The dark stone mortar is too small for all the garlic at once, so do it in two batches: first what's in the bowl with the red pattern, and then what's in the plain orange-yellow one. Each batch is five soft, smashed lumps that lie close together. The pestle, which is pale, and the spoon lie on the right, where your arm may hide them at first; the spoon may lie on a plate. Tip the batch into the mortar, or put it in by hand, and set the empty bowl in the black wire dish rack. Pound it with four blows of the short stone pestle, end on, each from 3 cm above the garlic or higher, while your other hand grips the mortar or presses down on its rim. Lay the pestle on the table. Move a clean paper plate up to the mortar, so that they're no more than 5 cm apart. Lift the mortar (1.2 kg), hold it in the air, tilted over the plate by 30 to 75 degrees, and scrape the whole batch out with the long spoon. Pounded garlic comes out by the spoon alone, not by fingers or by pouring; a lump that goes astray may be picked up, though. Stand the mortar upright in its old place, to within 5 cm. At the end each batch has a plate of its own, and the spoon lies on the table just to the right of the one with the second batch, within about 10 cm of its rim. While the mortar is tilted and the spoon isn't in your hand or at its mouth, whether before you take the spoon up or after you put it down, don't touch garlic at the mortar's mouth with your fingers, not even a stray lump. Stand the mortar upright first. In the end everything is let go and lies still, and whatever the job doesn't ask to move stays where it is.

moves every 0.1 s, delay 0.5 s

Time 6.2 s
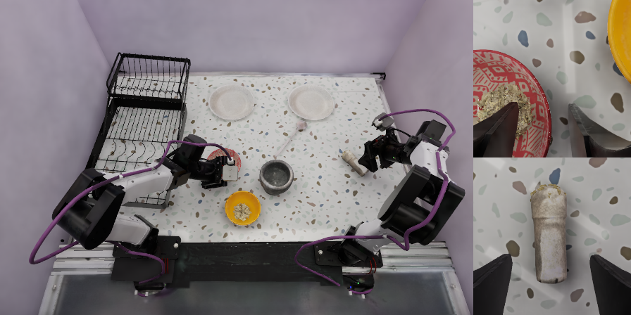C561 R608713372458568560582500557063 L496723356578561515498526404040

L495509493
L495508494
L498503497
hold
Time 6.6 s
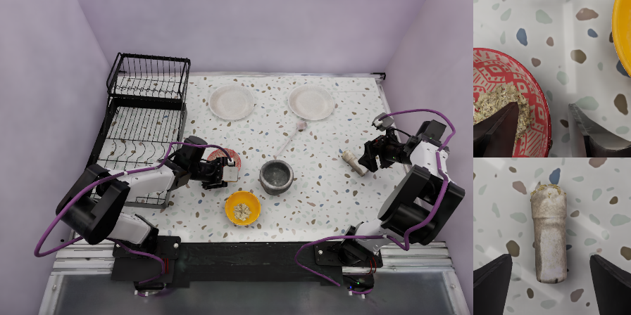C561 R608713372458568560582500557063 L496725357578560515498527404040

hold
hold
hold
hold
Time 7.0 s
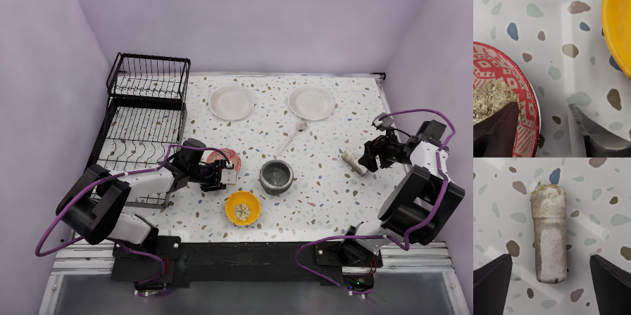C561 R608713372458568560582500557063 L495727355578560514497526403040

L499500500500500501461
L499500500500500501461
L499500500500500501475
L498504497497499501495
L499503497498499501495
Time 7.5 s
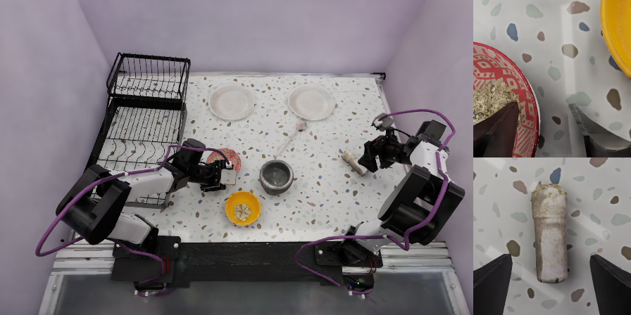C561 R608713372458568560582500557063 L495727355579560514497526404040

L499503497498499501495
L499499498
L498494498
L499479498
